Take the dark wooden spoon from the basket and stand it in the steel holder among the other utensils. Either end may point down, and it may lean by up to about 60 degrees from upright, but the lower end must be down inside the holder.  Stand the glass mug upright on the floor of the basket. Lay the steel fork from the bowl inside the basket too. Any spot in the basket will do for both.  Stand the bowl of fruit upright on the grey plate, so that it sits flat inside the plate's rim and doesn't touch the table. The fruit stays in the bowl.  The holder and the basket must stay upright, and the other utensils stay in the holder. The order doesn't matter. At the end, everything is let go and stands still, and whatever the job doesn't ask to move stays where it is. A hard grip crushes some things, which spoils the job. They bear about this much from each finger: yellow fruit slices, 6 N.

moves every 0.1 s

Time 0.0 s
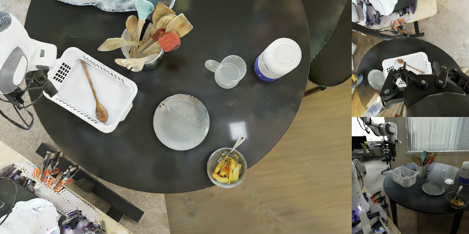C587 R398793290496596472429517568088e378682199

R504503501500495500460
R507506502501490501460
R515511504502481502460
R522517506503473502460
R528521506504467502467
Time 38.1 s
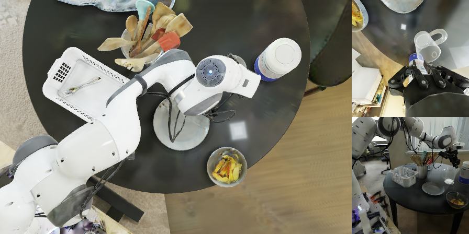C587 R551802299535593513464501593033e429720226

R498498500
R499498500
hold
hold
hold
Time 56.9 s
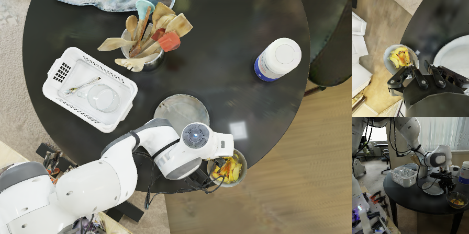C587 R529833237518597482431526567036e426704211

R509504504
R509504503499500500463
R509505503499500500463
R508505502499500500467
R506505501499501501476
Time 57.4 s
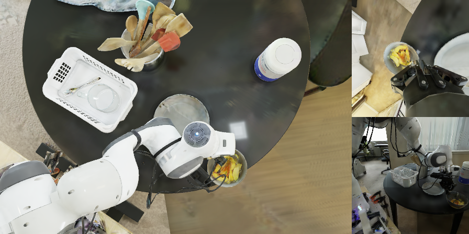C587 R530833237519597482431526567010e426705211

R503504500499501501485
R501502499500501501494
R498501499
R497501499
R497501499
R496501499
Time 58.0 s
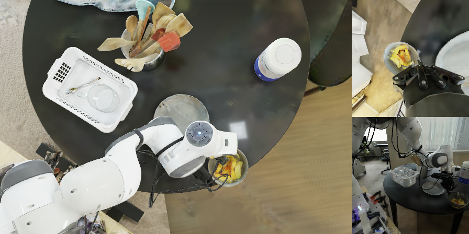C587 R532834238519596482431526567003e427706212

R496501499
R496501499
R496501499
R496501499
R497501499
R497501499
R497501499
R497501499
R497501499
R497501499
R497501499
R498493500
R500484500
R497469503
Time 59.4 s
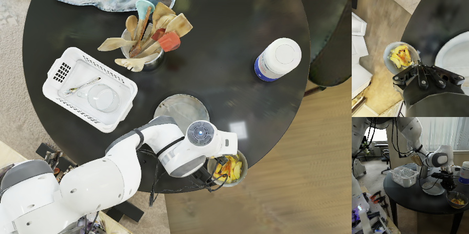C587 R531833237517597481431525568003e427706212

R496454505500498499497
R483447519501495498497
R470446531501492498497
R455453540500489497497
R446461543500488497497
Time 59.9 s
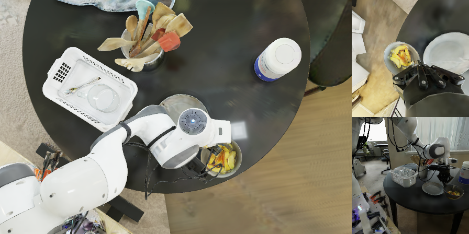C587 R522822248516597483427523564003e420700210

R442471542499488497497
R442477539499489496497
R445485537500490495497
R448491536500491495497
R456495532501492494497
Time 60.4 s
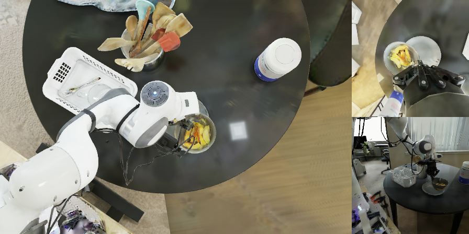C587 R499820265516597484418522552003e410694211

R464498529502493494497
R476496522502494494497
R485494516503496494497
R496490509503497493497
R503488505503498493497
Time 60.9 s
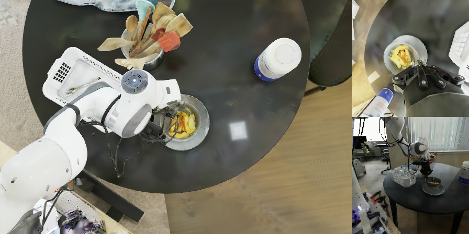C587 R488824272517597484415522547003e407693213

R506486503503499493497
R507485503503500493497
R507485503503500493497
R507485503503499493497
R504487501502499495497
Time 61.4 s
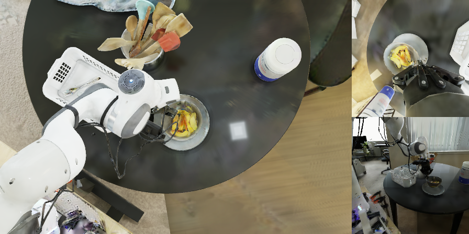C587 R490822273520597486415525547003e406693212

R502491499502500497497
R501496498
hold
R501502499
R501502501
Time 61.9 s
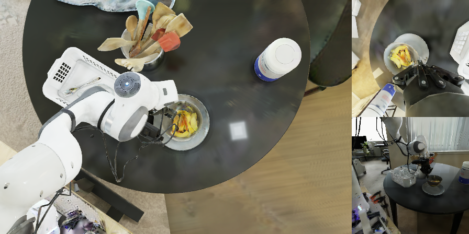C587 R490820273522597488416526548003e405691211

R501502502
R501501502
R502501502
R502501501
R502501501
R502501501
R502501501
R502501502
R502501502
R502501502
R502502501
R501502501
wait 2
